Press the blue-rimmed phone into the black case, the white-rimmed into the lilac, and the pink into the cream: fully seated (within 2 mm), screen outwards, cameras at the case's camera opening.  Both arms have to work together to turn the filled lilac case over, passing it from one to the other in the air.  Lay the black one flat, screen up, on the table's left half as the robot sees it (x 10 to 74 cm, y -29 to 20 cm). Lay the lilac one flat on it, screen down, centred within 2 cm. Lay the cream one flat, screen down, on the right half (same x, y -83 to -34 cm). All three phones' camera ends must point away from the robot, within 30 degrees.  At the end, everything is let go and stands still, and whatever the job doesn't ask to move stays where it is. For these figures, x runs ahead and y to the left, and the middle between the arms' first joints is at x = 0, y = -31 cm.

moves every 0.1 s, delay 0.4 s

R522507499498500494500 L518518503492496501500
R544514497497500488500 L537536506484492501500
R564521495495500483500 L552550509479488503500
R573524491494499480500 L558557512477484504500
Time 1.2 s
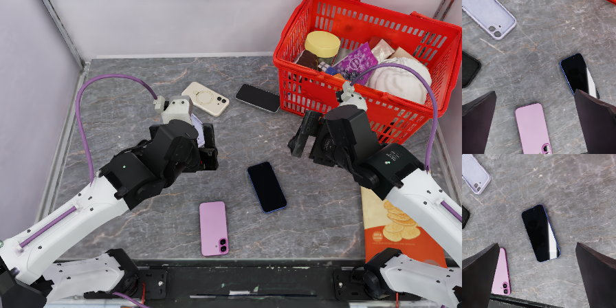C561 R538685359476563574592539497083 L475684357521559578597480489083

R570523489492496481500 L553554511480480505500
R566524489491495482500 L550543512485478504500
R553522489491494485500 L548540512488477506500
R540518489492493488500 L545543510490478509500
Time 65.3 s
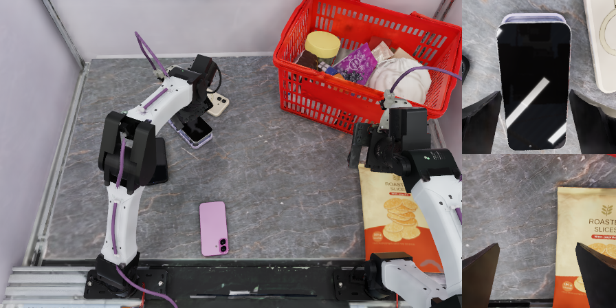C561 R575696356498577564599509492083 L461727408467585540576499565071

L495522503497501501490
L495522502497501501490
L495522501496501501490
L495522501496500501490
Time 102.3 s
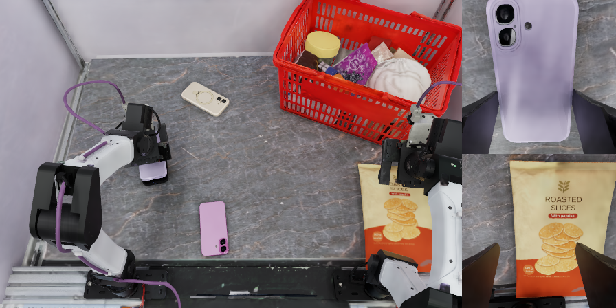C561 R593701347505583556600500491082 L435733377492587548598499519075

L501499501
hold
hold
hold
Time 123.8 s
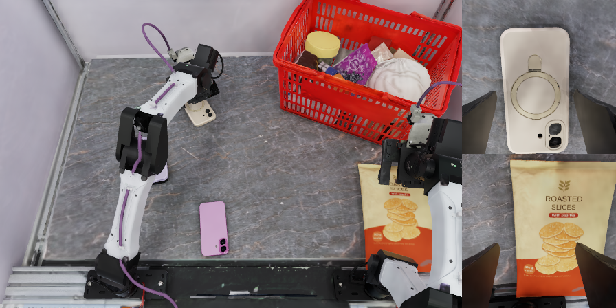C561 R593701347505583556600500491082 L463733431471578555588499547081

L501512498
L500511498
L500507498
L499502499
hold
L499498500
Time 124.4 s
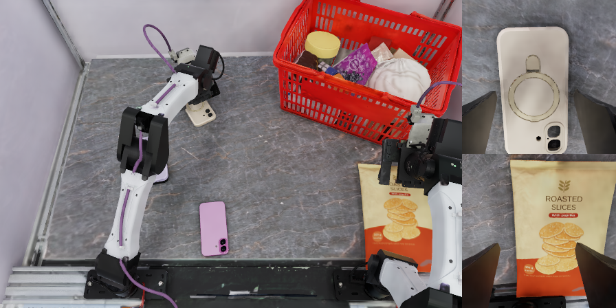C561 R593701347505583556600500491082 L463735431471579554588500547081

L499497501
L499497501
L499497501
L499497501
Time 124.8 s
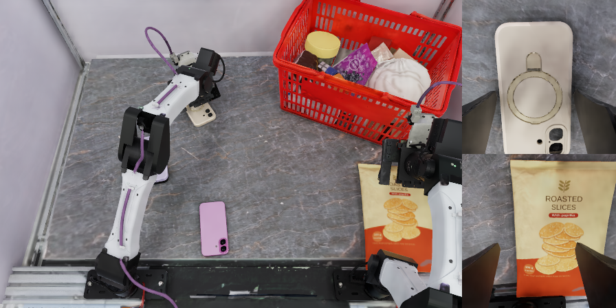C561 R593701347505583556600500491082 L463737431471579553588500547081

L499497501
L500497501
L500497501
L500497501
L499497501
L500497501
L500497501
L500497501500500500476
L500497501500500500476
L499497501500500500482
L500497500500501500483
L500499500500501500483
hold
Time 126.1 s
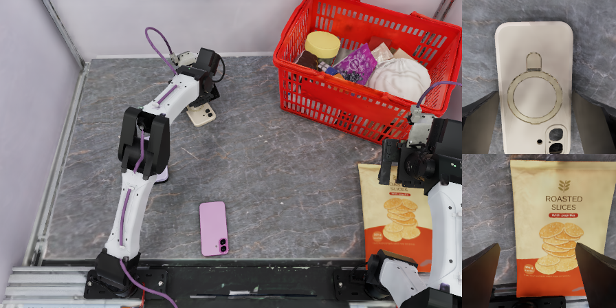C561 R593701347505583556600500491082 L463737431471579554588500547075

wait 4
L500490500
L500481500
L500472500
L501465500
L501455494
L499449488
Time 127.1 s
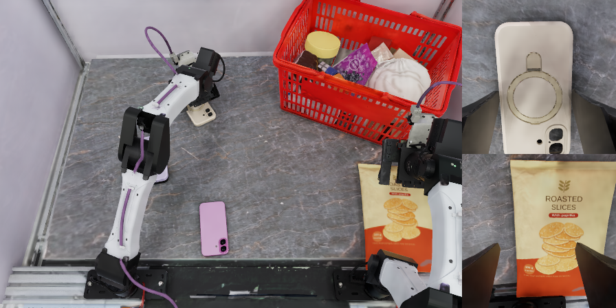C561 R593701347505583556600500491082 L463736431471579553588500547075

L502454464498503500490
L507459443498505499490
L513471420497507498490
L520479418500509496490
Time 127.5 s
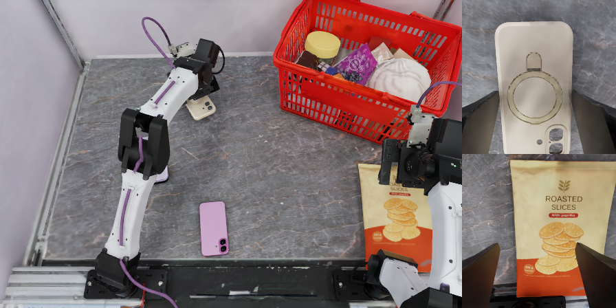C561 R593701347505583556600500491082 L464727431471579554588500547075

L523490422502509494490
L523499423502508494490
L523502424502507494490
L523501423502506494490
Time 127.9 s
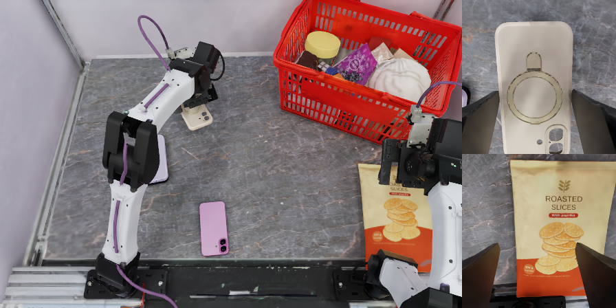C561 R593701347505583556600500491082 L465718409473582551591505541075

L523501422502506494490
L520501421502505495490
L516503420502505497490
L513505419502504498490
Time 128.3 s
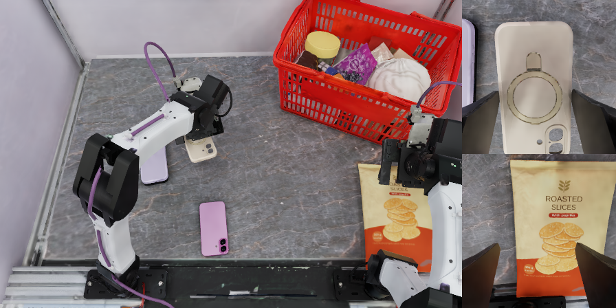C561 R593701347505583556600500491082 L471718382480583552595505530075

L510506419502503500490
L506507420502502501490
L503508423502501503490
L499509425503500504490
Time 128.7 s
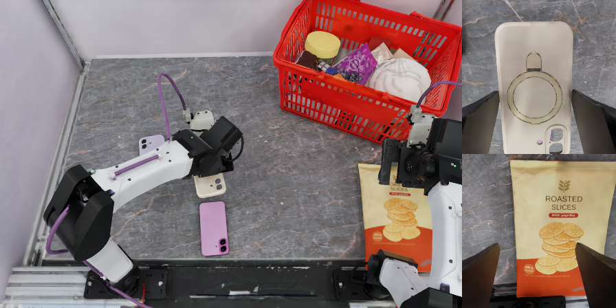C561 R593701347505583556600500491082 L479717356491583556599499517075

L495509439503498504490
L491508453504496504490
L485513481503494504490
L481518502503492505490
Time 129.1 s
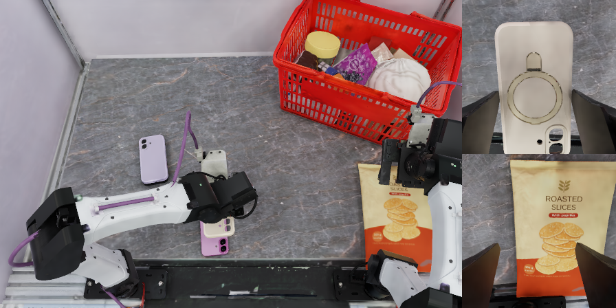C561 R593701347505583556600500491082 L486718330499582558600497505075

L480523513503493505490
L484522515503495504490
L490518514503497503490
L493515512502498503490
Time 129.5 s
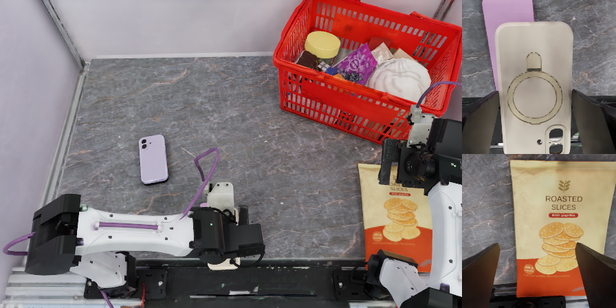C561 R593701347505583556600500491082 L487720317501581558600496503075

L494510510502499503490
L493509508502499504490
L492508505502499505490
L491507505502499506490
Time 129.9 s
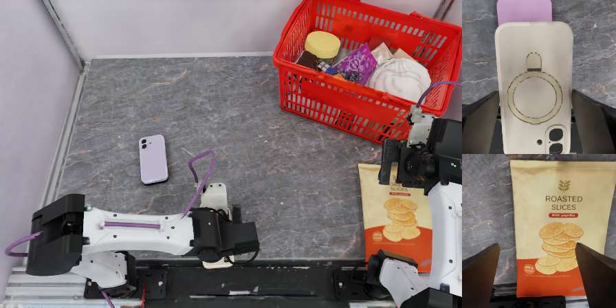C561 R593701347505583556600500491082 L484724320498581559600497507075

L490507505502499506490
L490507505502499506490
L490507504501499505490
L492505503501499504490
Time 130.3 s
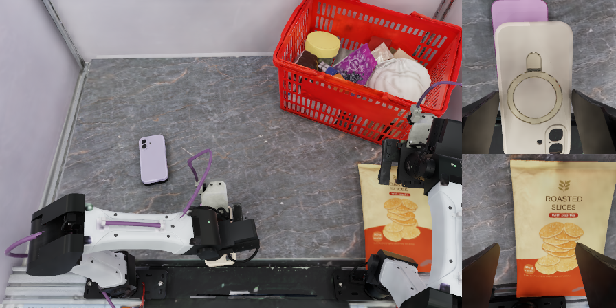C561 R593701347505583556600500491082 L485724321500581559600495507075

L495502501
hold
hold
hold
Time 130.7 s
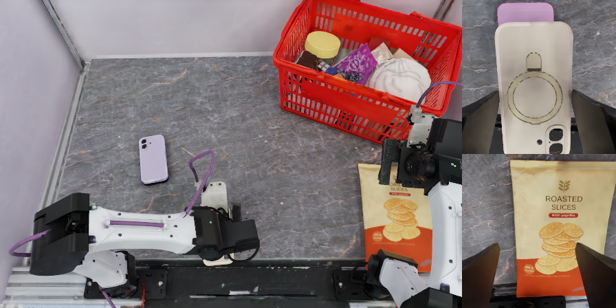C561 R593701347505583556600500491082 L483726322496580560600499508075

hold
L499502506
L497504512
L497506515
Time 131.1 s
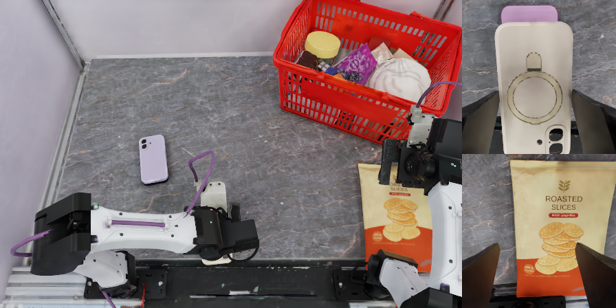C561 R593701347505583556600500491082 L483726322495579561600500508075

L498507515
L502506512
L503506510499502498490
L504506507499502498490
L504507505499502497490
L505508502499502498490
